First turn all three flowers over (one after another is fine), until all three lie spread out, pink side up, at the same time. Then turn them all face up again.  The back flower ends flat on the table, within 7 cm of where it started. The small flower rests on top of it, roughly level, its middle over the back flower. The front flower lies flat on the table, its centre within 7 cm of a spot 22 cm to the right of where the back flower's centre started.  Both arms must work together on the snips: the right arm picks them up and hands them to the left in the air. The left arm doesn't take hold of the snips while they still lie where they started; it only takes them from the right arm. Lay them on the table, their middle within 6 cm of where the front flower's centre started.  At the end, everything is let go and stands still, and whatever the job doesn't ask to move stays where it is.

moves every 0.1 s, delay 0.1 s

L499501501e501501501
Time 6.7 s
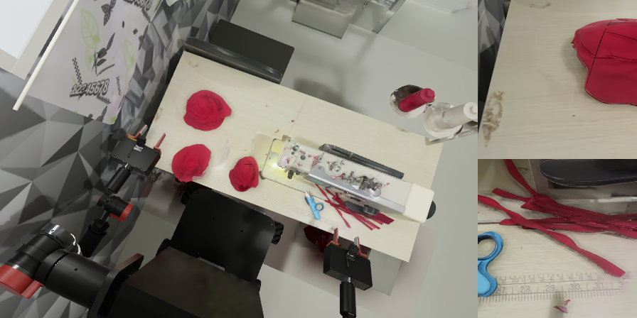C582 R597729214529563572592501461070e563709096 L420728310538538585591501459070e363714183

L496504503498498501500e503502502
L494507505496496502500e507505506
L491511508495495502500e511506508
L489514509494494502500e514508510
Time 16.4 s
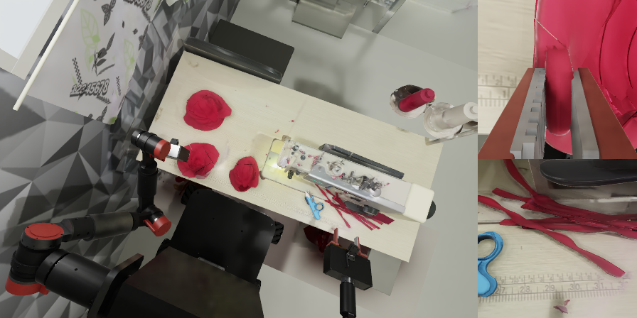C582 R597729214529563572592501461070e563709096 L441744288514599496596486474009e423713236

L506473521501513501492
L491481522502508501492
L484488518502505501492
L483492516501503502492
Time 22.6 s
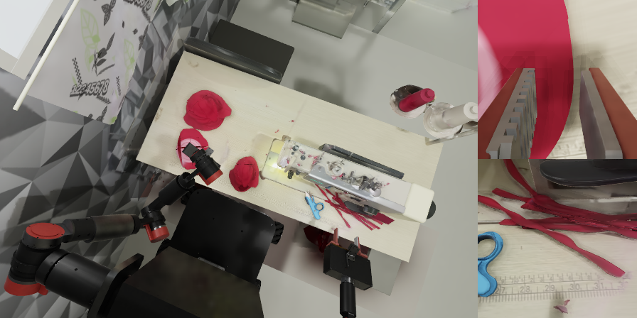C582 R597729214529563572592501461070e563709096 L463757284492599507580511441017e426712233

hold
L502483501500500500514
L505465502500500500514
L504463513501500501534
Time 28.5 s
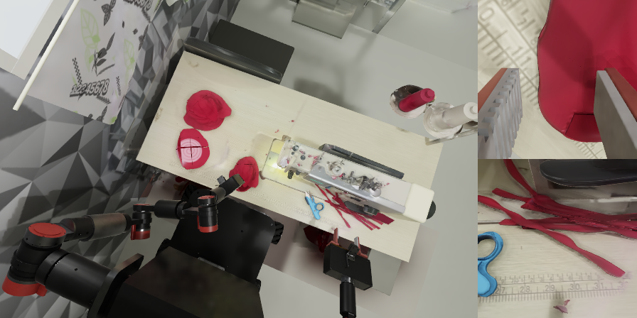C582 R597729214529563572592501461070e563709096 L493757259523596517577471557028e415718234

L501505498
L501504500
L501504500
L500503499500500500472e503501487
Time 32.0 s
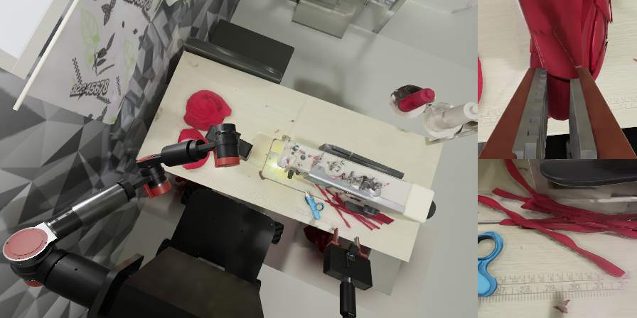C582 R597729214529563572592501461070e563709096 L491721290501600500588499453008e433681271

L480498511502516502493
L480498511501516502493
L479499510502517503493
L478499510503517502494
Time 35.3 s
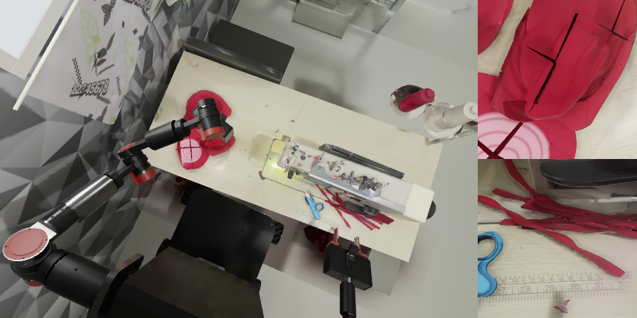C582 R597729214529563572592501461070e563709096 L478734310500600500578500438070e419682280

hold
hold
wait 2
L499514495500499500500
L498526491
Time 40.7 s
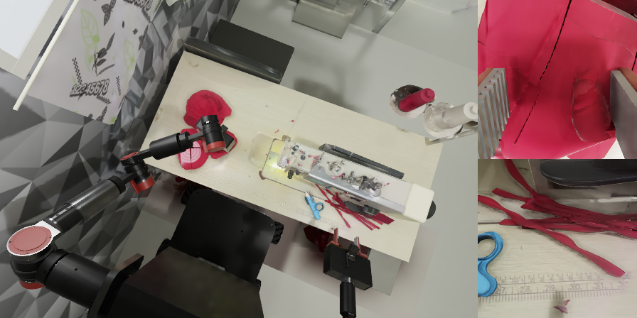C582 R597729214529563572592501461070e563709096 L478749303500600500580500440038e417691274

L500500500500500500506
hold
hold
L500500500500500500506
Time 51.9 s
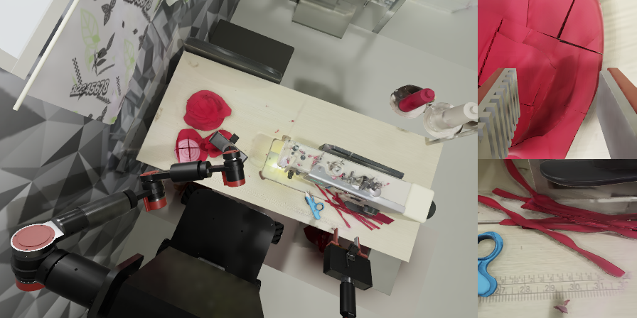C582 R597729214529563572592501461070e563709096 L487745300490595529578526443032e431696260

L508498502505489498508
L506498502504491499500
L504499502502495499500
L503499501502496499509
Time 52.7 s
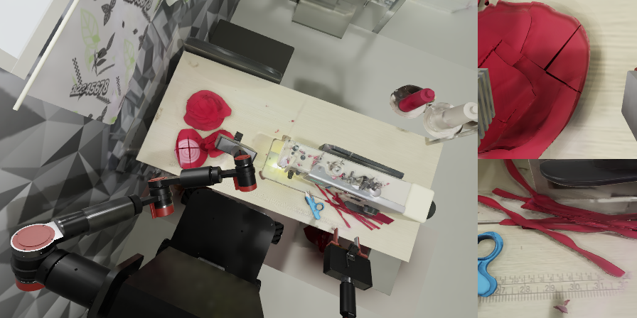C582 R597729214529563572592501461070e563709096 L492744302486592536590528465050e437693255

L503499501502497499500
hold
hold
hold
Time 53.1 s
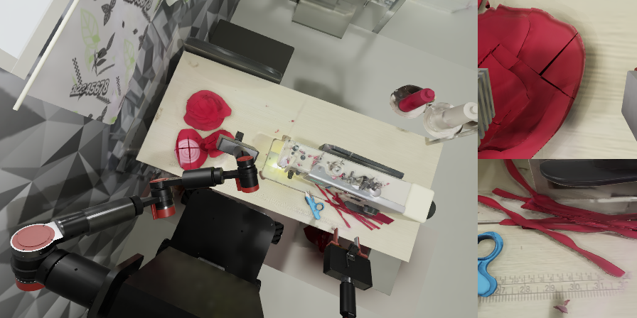C582 R597729214529563572592501461070e563709096 L493744302485592537591527469050e439693255

hold
L499509502500499500478
L499516503500499500478
L499515503500500500486
L499512502
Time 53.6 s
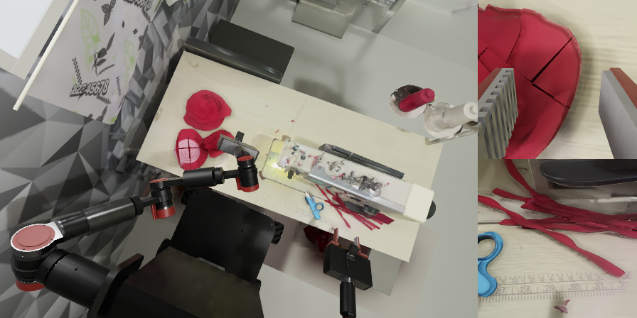C582 R597729214529563572592501461070e563709096 L493748303486592538591527470031e438693255

L499509502
L499508501
L500506501
L500505501
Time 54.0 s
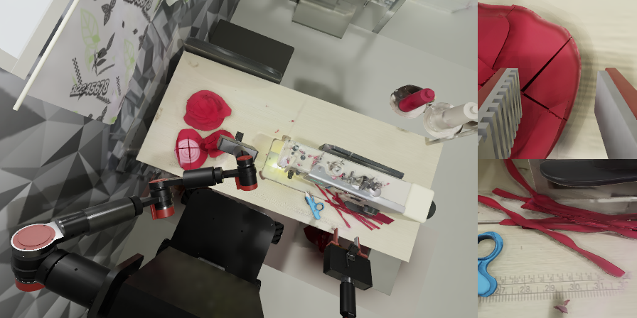C582 R597729214529563572592501461070e563709096 L493752304485592538591527470029e438694254

L500505501
L500505501
L499505501
L499504501
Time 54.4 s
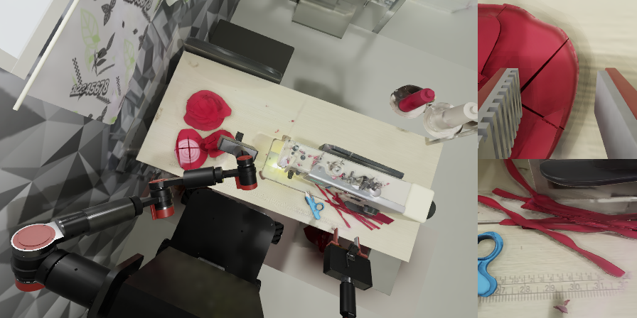C582 R597729214529563572592501461070e563709096 L493754304486592538591527470029e437694254

hold
hold
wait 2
L501501500
hold
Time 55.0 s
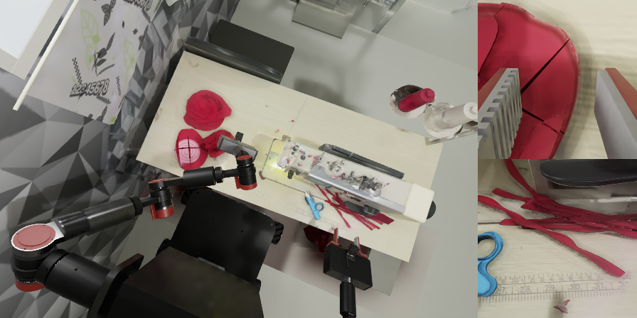C582 R597729214529563572592501461070e563709096 L493755304485592538591527470029e437694254

L500502500
L500503500
L501502500
L500502500
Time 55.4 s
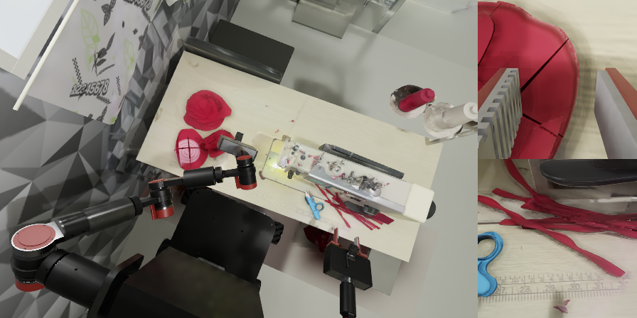C582 R597729214529563572592501461070e563709096 L493755305485592538591527470029e437694254

L500502500
L500503500
L501503500
L501503500
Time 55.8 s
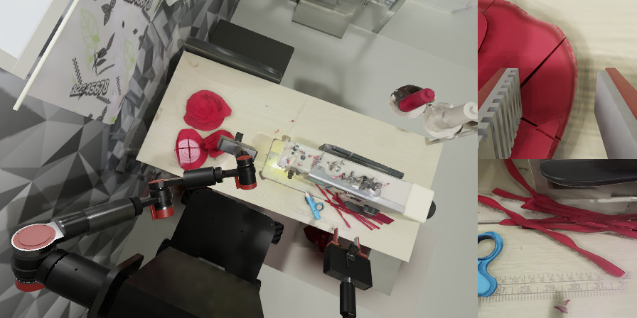C582 R597729214529563572592501461070e563709096 L493756305485592537592527470029e437694254

L500502500
L500502500
L500503500
L500503500
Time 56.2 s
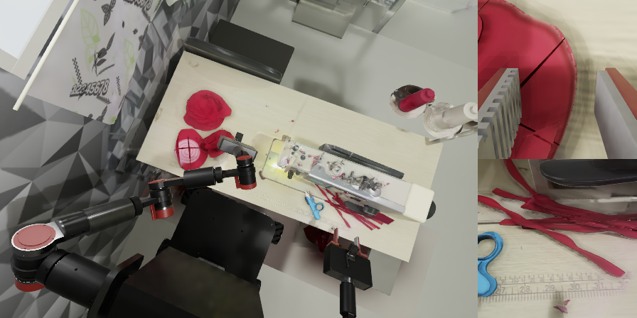C582 R597729214529563572592501461070e563709096 L493757305485592537592527470029e437695254

L501503499
L501502500
hold
hold
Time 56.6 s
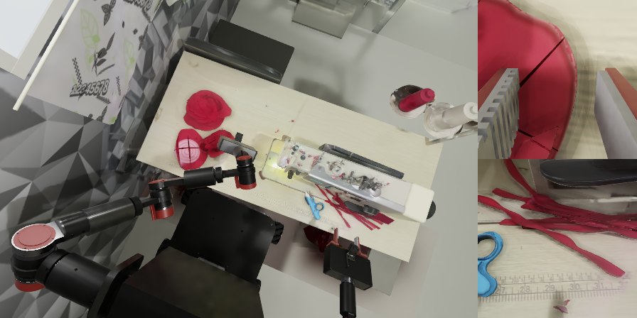C582 R597729214529563572592501461070e563709096 L492758305485592537592527470029e437695254

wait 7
L500501500
L500502499
L500502499
L500502500
L500502500
L500500500
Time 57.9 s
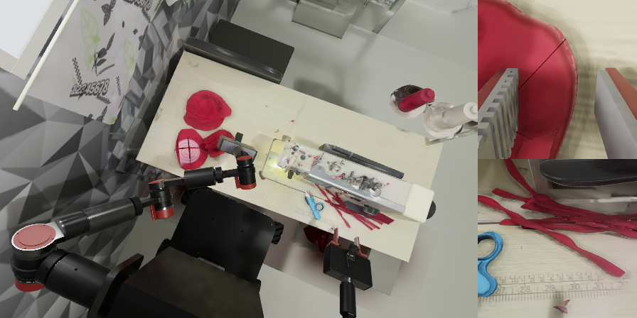C582 R597729214529563572592501461070e563709096 L492759305485591538592527470029e437695254

L500500500
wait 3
L500499500
L500499500500500500472
L500500500500500500472
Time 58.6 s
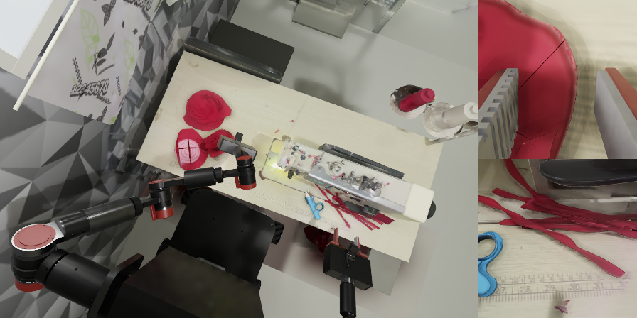C582 R597729214529563572592501461070e563709096 L492759305485591538592527470024e437695254

L500500500500500500482
L500500500500500500492
L500500500500500500492
L500500500500500500492
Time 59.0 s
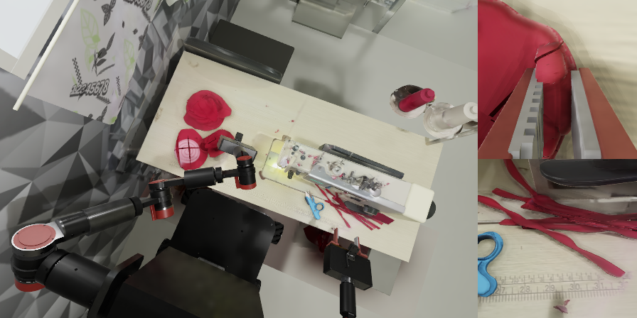C582 R597729214529563572592501461070e563709096 L492759305485591538592527470009e437695254

hold
hold
hold
hold
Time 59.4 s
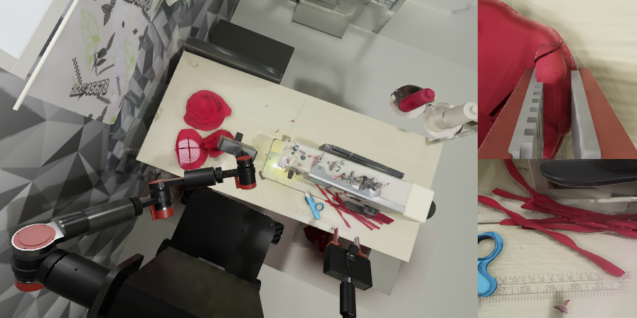C582 R597729214529563572592501461070e563709096 L492759305485591538592527470009e437695254

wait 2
L500490498
L500480496500501499492
L501477494499502499492
L501476494499503499492
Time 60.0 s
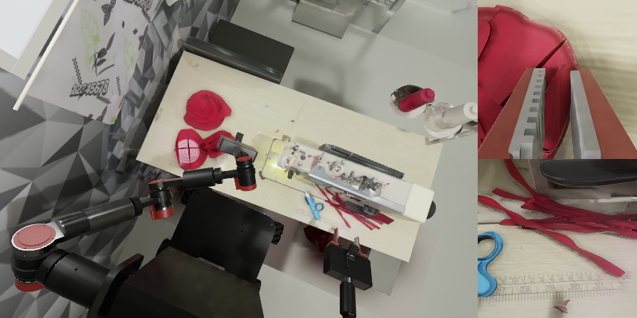C582 R597729214529563572592501461070e563709096 L493753304486592538592526469009e437695254

L502475490499505497492
L502474487498506496492
L502474485498507495492
L503473485498507495492
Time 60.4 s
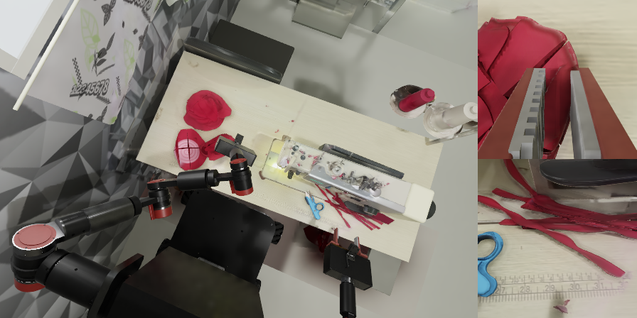C582 R597729214529563572592501461070e563709096 L494742299494593537590521462009e435696254

L503474483497508495492
L503475482497509495492
L502478480497510495492
L503480478496511495492
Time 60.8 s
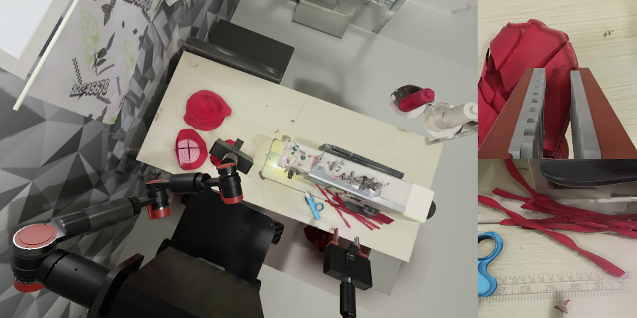C582 R597729214529563572592501461070e563709096 L495730291506594533585512449009e434698254

L503482477496511495492e500505491
L502483477496511494492e501506490
L502487475496511495492
L502490475496511495492
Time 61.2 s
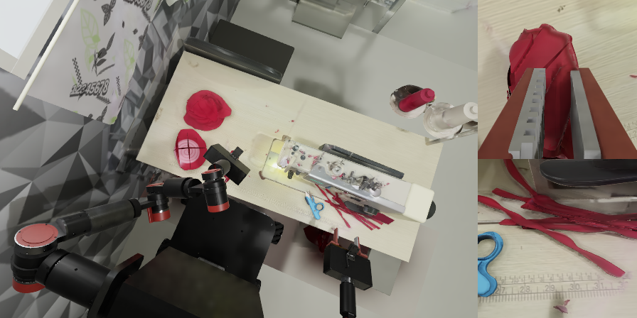C582 R597729214529563572592501461070e563709096 L496723281518595525576503435009e433700251

L501495485497506497492
L501499487498505498492
L501499483498506498492
L501500484497505498492
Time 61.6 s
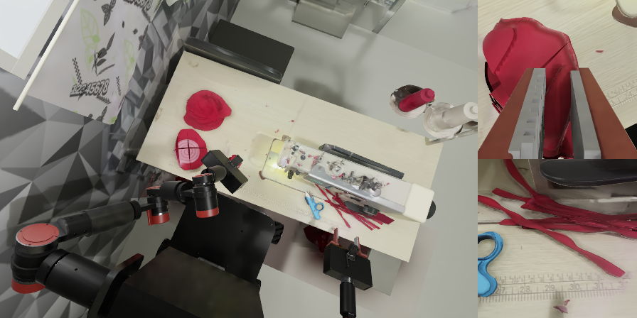C582 R597729214529563572592501461070e563709096 L497721274525595519569496427009e433702249

L501501492498503499492
L500500493499503499492
L500500491499503499492
L500500492499503499492
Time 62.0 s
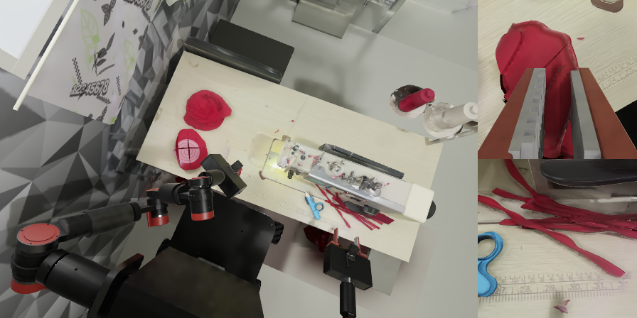C582 R597729214529563572592501461070e563709096 L497721269528595515565493424009e432703247

L500500494
L500500495499502499492
L500500495e502502493
L500500495499502500492e503502492
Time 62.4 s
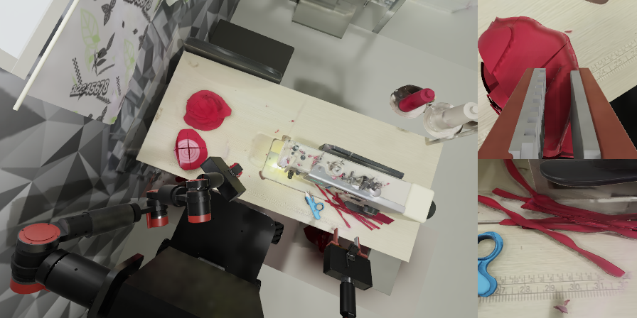C582 R597729214529563572592501461070e563709096 L497721266530595513561491422009e432704246

L501500495
L501500496500501499492
hold
hold
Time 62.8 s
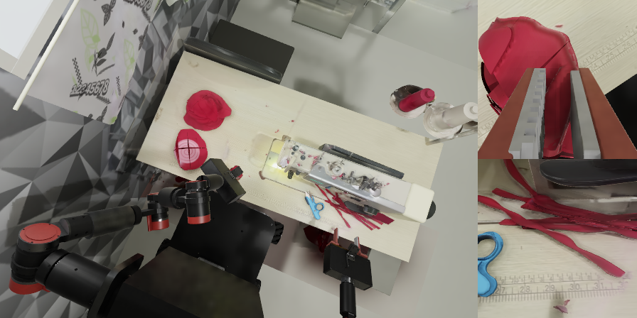C582 R597729214529563572592501461070e563709096 L497721264531594511560489420009e433705244

hold
hold
hold
hold
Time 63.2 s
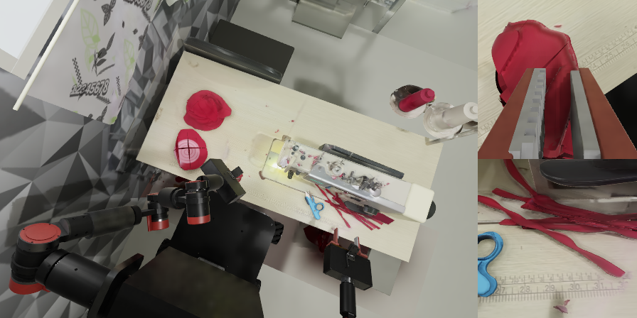C582 R597729214529563572592501461070e563709096 L497721264531594511560489420009e432705244

hold
hold
hold
hold
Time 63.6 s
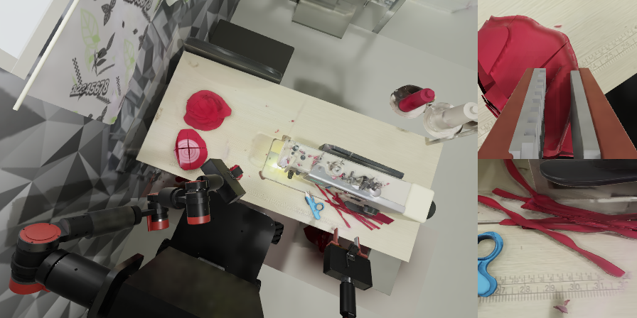C582 R597729214529563572592501461070e563709096 L497721264531594511560489420009e432705244

hold
hold
hold
hold
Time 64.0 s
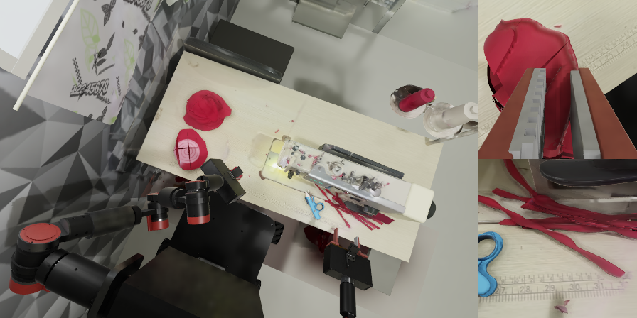C582 R597729214529563572592501461070e563709096 L497721264531594511560489420009e432705244

hold
hold
hold
hold
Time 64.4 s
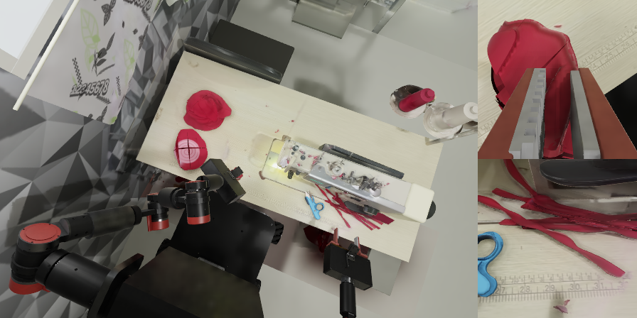C582 R597729214529563572592501461070e563709096 L497721264531594511560489420009e432705244

hold
hold
hold
hold
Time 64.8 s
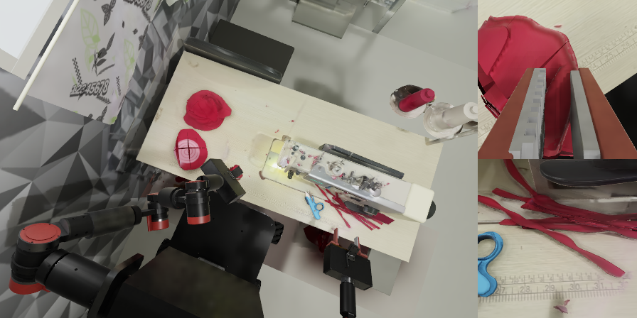C582 R597729214529563572592501461070e563709096 L497721264531594511560489420009e432705244

hold
hold
hold
hold
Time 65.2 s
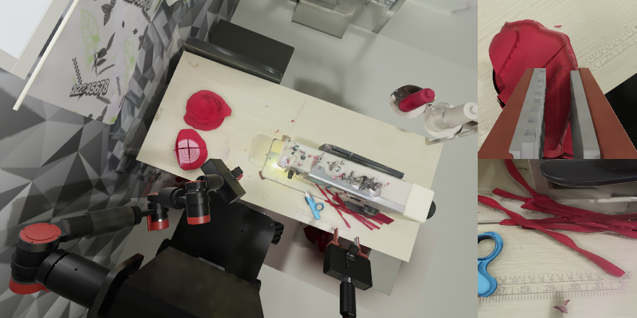C582 R597729214529563572592501461070e563709096 L497721264531594511560489420009e432705244

hold
hold
hold
hold
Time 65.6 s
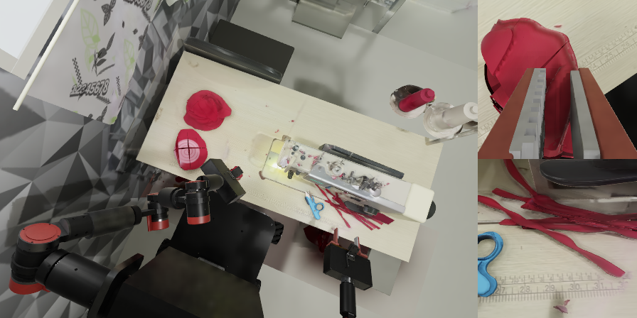C582 R597729214529563572592501461070e563709096 L497721264531594511560489420009e432705244

hold
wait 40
L492502511502500502492
L484504521505500504492
L481505524506500505492
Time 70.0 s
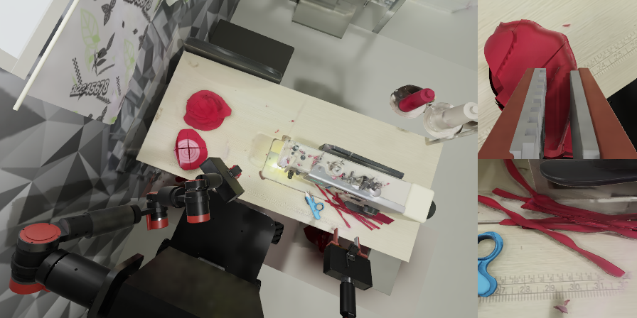C582 R597729214529563572592501461070e563709096 L495722267529595513559492420009e431705246

L481505524506500505492
L481504524506500504492
L481504524505500504492
L481504524505500504492
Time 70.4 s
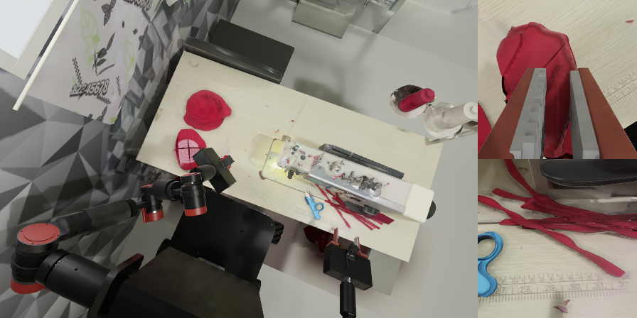C582 R597729214529563572592501461070e563709096 L487724277523595521559504419009e426705251

L482504524506500504492
L482505524506500505492
L481505524506500505492
L493510512505500503492
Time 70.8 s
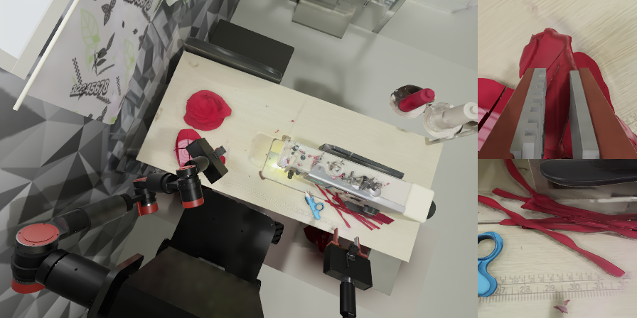C582 R597729214529563572592501461070e563709096 L479726288517594529558514420009e420706256

L506516499503500502492e500507489
L515518490e508507483
L520518485501500501492
L521518484
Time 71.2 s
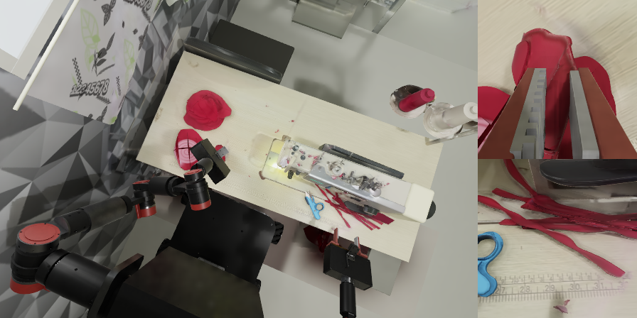C582 R597729214529563572592501461070e563709096 L482732287514593534558520421009e419708253

L520518484
L520519484
L520520484e511506475
L518521485e510506472
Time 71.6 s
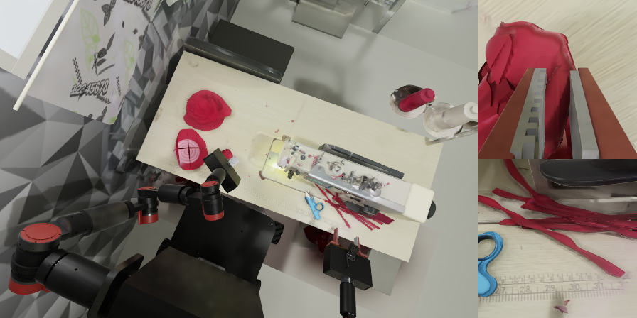C582 R597729214529563572592501461070e563709096 L491740281513593534558521421009e423709248

L518523485
L516521488
L512518490
L509515492e506503479
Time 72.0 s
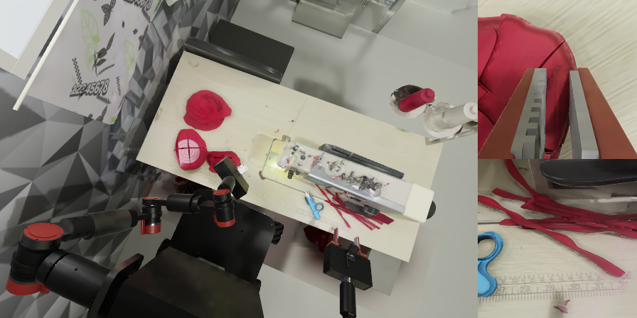C582 R597729214529563572592501461070e563709096 L498750275513593534558521421009e426711238

L505508496e506503478
L504507496
L504508496
L504508496501500500492
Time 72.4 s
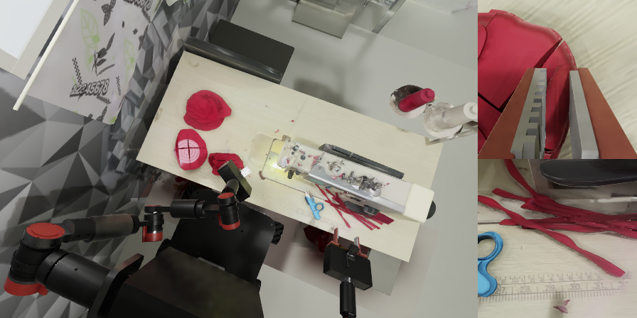C582 R597729214529563572592501461070e563709096 L501754273513593534558521421009e428712233

L503507498e504501486
L502505498e505500485
L502504497
L502504498
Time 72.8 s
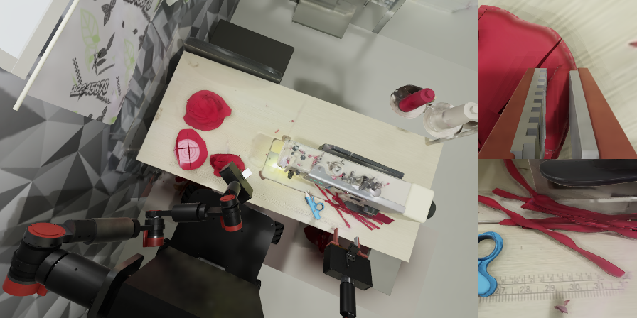C582 R597729214529563572592501461070e563709096 L502756272513593535558521421009e429712229

L502504499
L502504499500499501492e504499492
L502503499e505499490
L501501498
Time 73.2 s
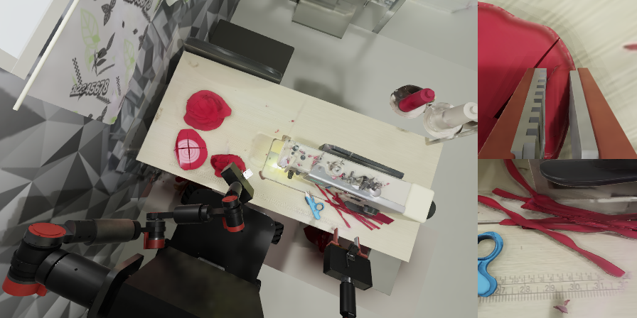C582 R597729214529563572592501461070e563709096 L503758272512593535558522422008e430712227

hold
hold
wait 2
L500491501494500495493
L499481502488500491493
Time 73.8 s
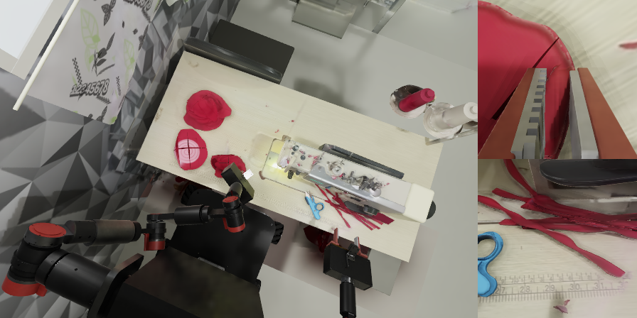C582 R597729214529563572592501461070e563709096 L503757271514593533559519421008e430712227

L499478502487500490493
L499478501487500489493
L498480502487500490493
L496481504487500490493e496499516
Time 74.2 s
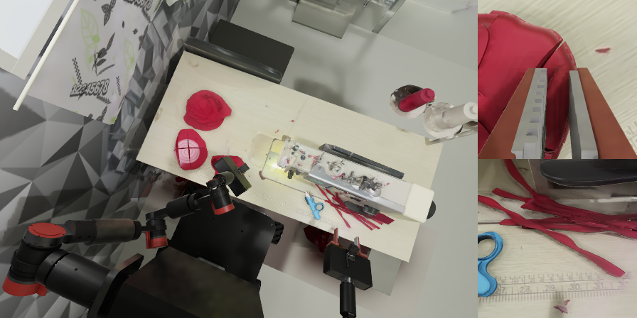C582 R597729214529563572592501461070e563709096 L502749272528595515559495420008e429712228

L496480505486500489493e494499519
L495481506486500490493
L495482506487499490493
L495481506487500490493
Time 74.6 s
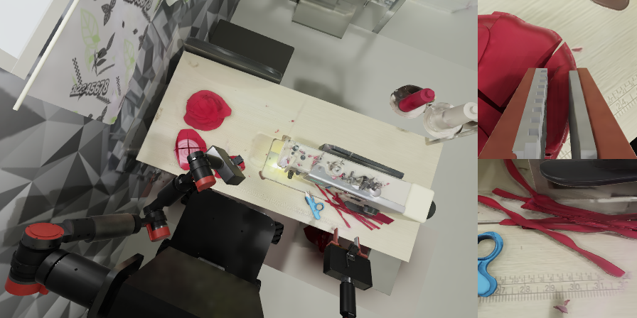C582 R597729214529563572592501461070e563709096 L500740274543590495557469424008e428711235

L493483507486500490493
L493484509486500490493e493497518
L492485509487500490493e491497520
L491485510487500490493
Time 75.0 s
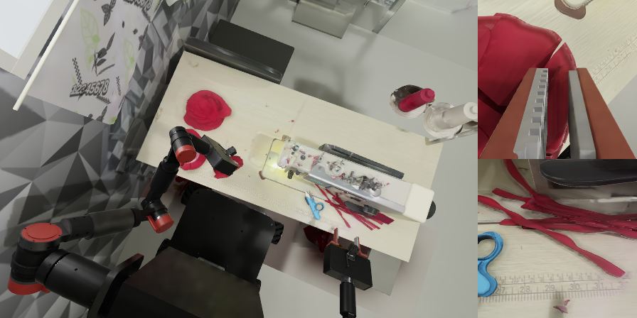C582 R597729214529563572592501461070e563709096 L497733277556579477550445433008e427709241

L491487510486500490494
L490488512486500490494
L489488513487500489494
L488489514487499490494
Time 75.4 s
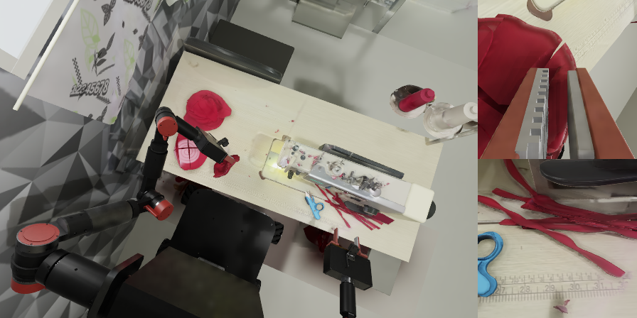C582 R597729214529563572592501461070e563709096 L493728281567563462539426446007e424707248

L487488514490500493494
L487486515494500495494
L488485515497500497494
L488485514
